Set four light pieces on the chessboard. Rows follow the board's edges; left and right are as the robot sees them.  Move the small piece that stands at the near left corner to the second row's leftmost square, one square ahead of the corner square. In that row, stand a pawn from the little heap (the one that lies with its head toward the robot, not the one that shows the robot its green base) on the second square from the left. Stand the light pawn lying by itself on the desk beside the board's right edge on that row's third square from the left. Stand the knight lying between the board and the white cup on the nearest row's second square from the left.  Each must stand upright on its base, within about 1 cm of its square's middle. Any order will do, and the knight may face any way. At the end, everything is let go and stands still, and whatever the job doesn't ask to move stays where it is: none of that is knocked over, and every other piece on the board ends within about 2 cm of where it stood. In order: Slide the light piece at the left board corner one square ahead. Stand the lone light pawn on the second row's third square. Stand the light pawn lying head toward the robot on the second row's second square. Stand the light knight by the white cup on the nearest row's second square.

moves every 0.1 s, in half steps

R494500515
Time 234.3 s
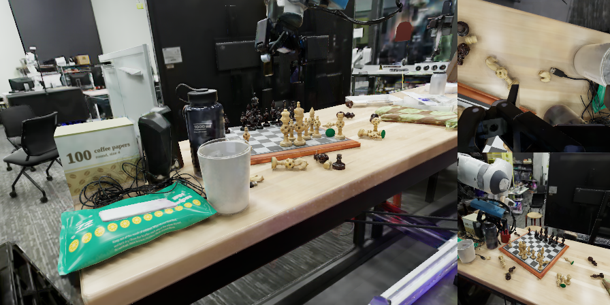C519 R529514397489595471427473438088e619430332

R486500528
R473510556504500499500
R461518583508500497500
R448542610515500493468
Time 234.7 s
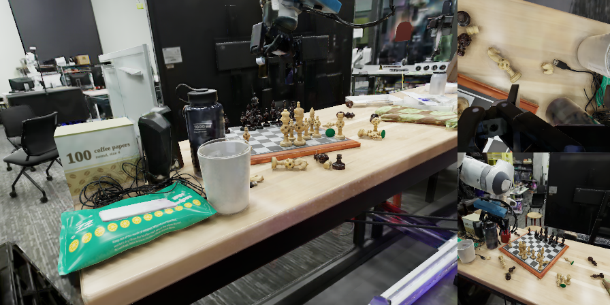C519 R526516403489596473426474438086e616429336

R442562628521500489468
R436580637527500486472
R432588641532502483482
R433582627531502484493
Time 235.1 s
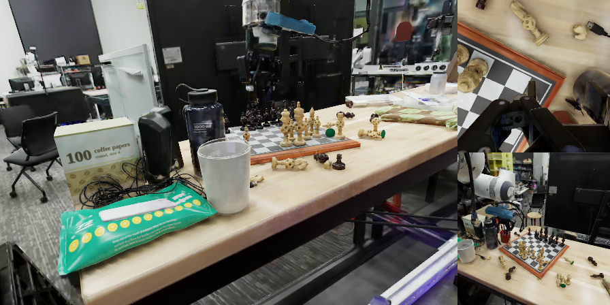C519 R519528421495599487425488435056e605430347

R438572613527504486500
R453560584521504491500
R466550561515504493500
R479528539510504497500
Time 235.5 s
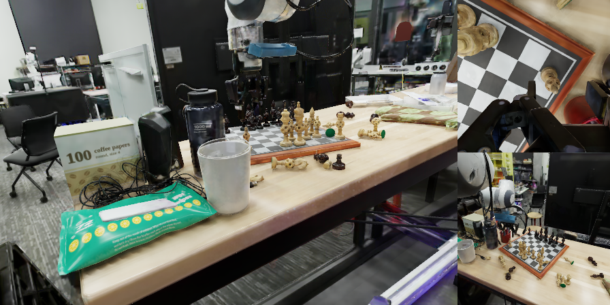C519 R513538432499600496424497435056e597433356

R485510524506502498500
R489496516
R490490513
R491490512
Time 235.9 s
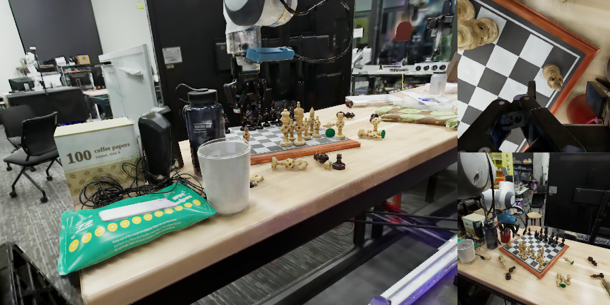C519 R512540433500600498424498435056e595434358

R493492510
R495496509
R498498507
R501502504
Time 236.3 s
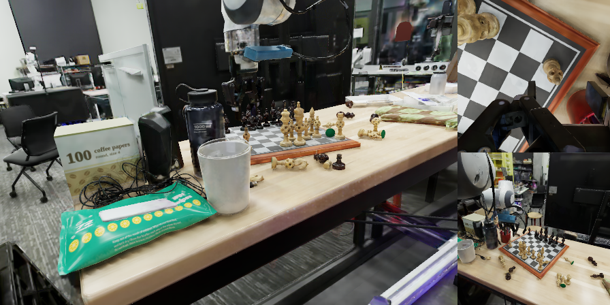C519 R511539434500600499424500435056e595434358

hold
hold
hold
hold
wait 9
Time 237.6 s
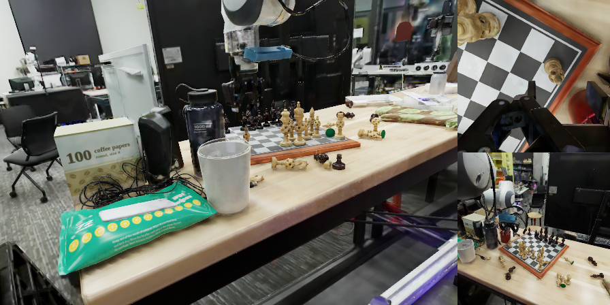C519 R511540435500600499424500435056e594434358

R499514498500500500485
R497528500500500500485
R494550499500500500489
R493568500
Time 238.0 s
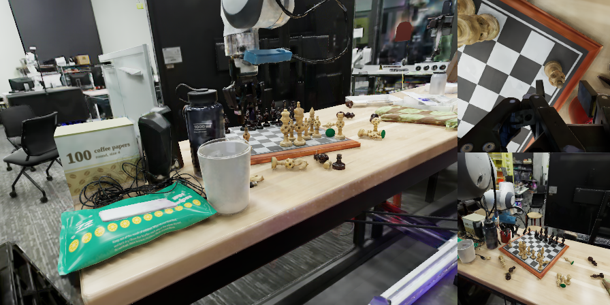C519 R511542434501600498424500435041e594435359

R491570502
R491566502
R494552502
R496542501
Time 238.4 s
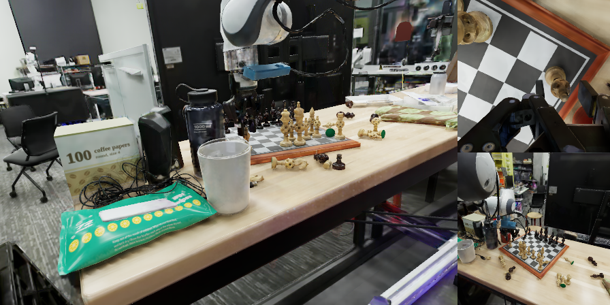C519 R511551434502600497424500435041e591437362

R496526501505500504500
R496516501505502504500
R497510500504502505500
R497508500
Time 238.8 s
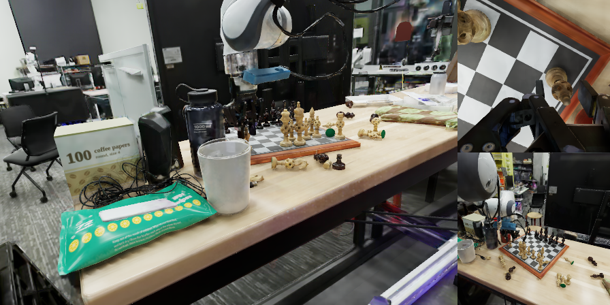C519 R511552435502600498424500435041e590437363

R497510500
R497510500
R499508498
R500504497
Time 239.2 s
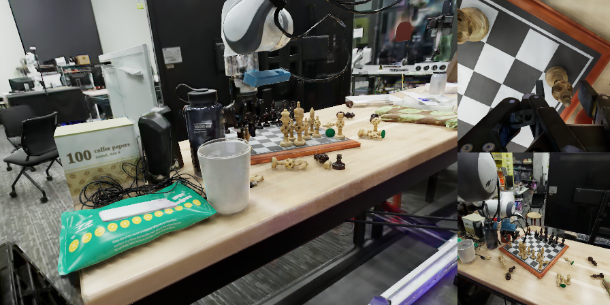C519 R510554435501600499424500436041e590437363

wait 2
R500496497
R500496497
R500496497
R500496497
R500496497
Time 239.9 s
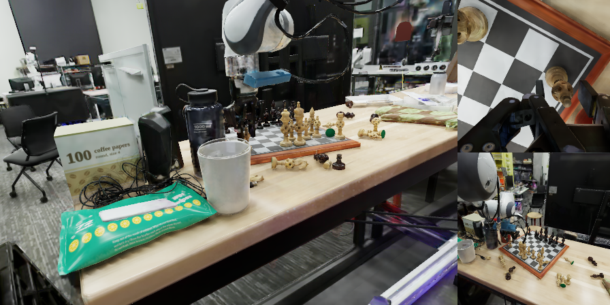C519 R510554435500600499423499436041e590437363

hold
hold
hold
hold
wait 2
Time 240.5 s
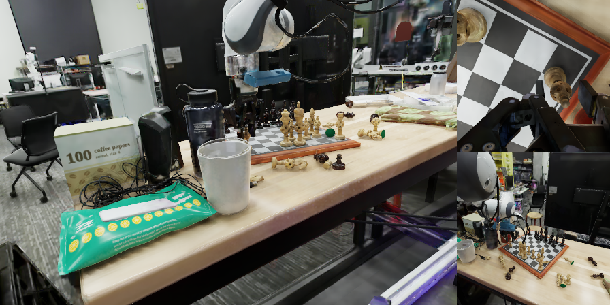C519 R510553434500600499423499436041e590437362

R500502500500498500460
R500502500500498500460
R500502500500498500463
R500500500500498500473
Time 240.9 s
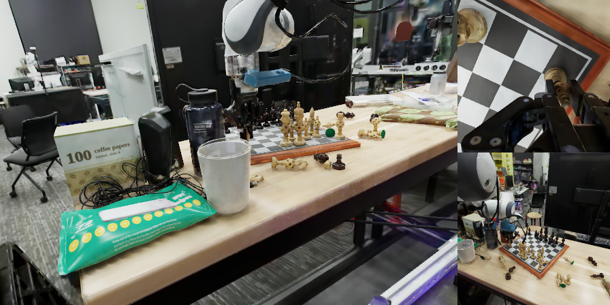C519 R510553434500600499423499436021e590437362

R501500502500498500480
R501500502500498500480
R499486508500498500480
R497470515
R490474530
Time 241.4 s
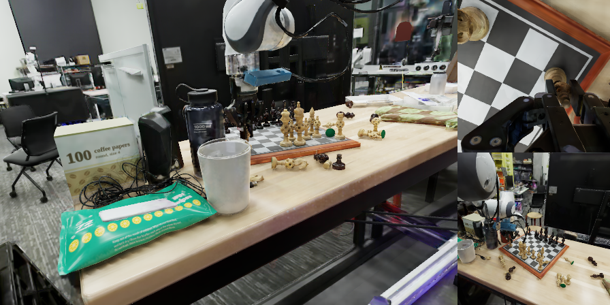C519 R510552435499600500424499436021e591437362

R486482541
R487500535
R488518527
R489524519
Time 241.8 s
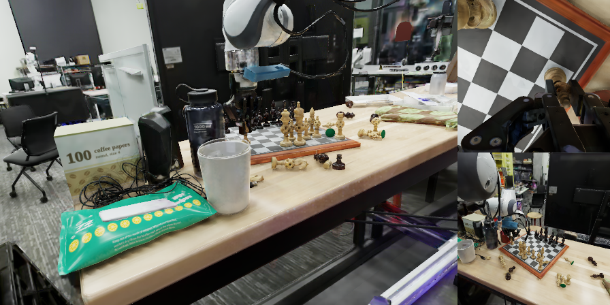C519 R510551439499600500424499436021e590437363

R489520516
R489512516
R489506516
R489504516
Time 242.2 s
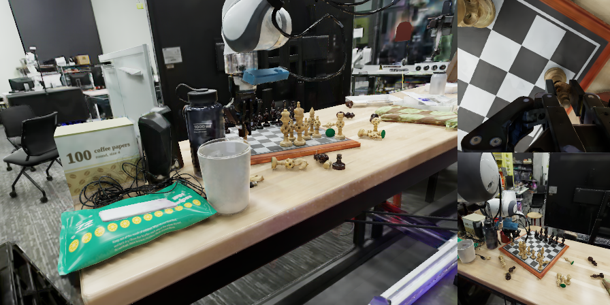C519 R509552439499600500424499435021e589438364

R491504512
R496504508
R500504503
hold
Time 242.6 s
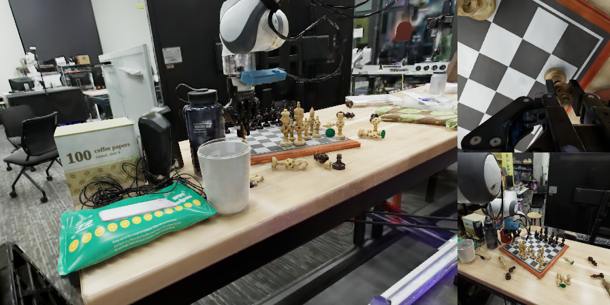C519 R508553441500600499424499435021e588439366

hold
R500498497
R499496496
R500498497
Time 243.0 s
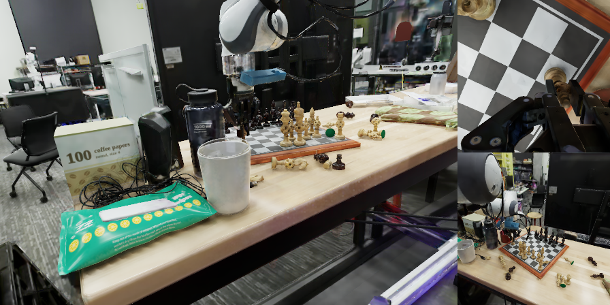C519 R508553441500600499424499435021e588439366

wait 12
R504498495
R504498492
R505500494
R505502494
R505502494502502499523
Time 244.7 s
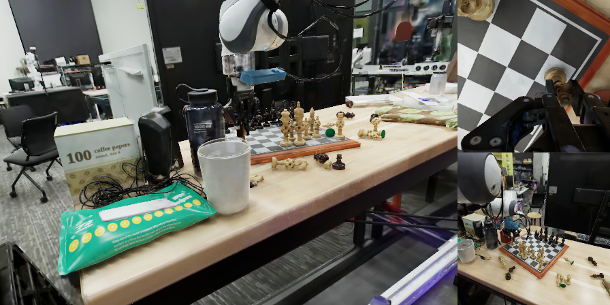C519 R508553440500600499424499435021e588439366

R505502496502502499523
R505502496502502499523
R505502496502502499514
R503482498
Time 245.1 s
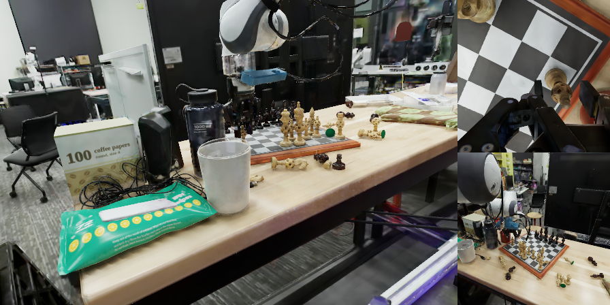C519 R509553440500600499424499435044e588439366

R502462499
R511428504499496498500
R517400509496492495500
R550384535492474486512
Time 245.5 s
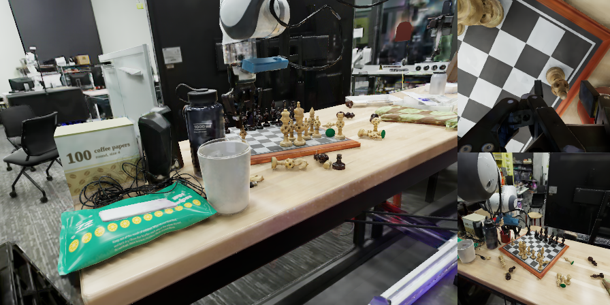C519 R511544440502600498425501434045e591437363

R578380559486456478512
R608412588481442469509
R626446608479432463500
R630488620478428459500
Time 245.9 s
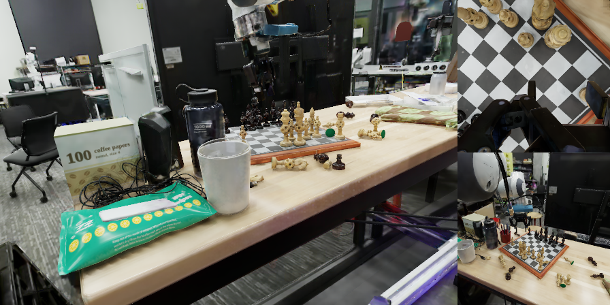C519 R530528450520598495447507416056e594436364

R625516626479426456500
R617536629480428455500
R613546630480430455500
R613550627483434458500
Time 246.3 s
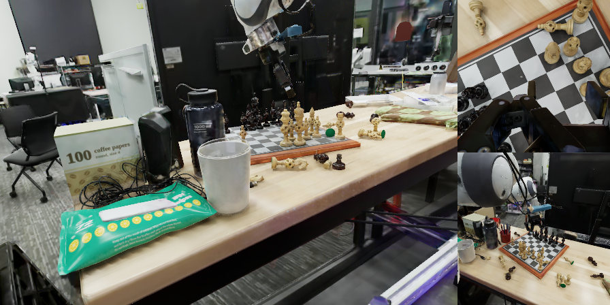C519 R552531467545589499482509402056e591441372

R615552626484436462500
R615562623486440465500
R614574622488444471500
R598590601491454479500
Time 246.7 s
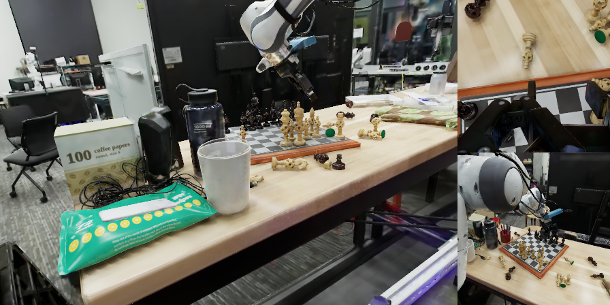C519 R572539483561579509511504401056e590445379

R584602579492462486500
R557596555494474492500
R535586536495482496500
R513558523497488500500
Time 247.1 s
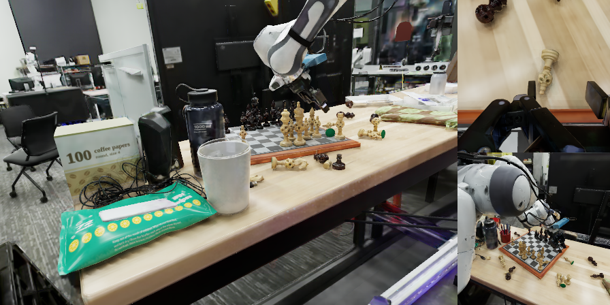C519 R584551490564575514521500402056e590448384

R499534518498490501500
R492518516500492503500
R491512515500494503500
R491512515498494504500
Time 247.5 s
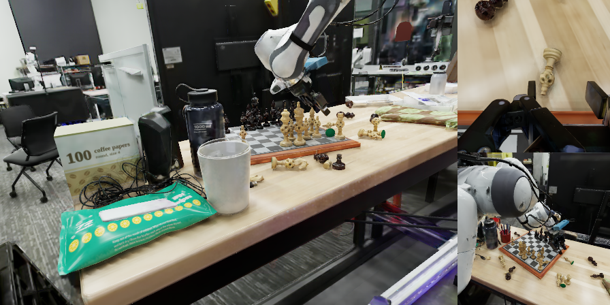C519 R584553491564575515522500403056e590448385

R491512515498494504500
R493512510500494503500
R495512506
R495510504
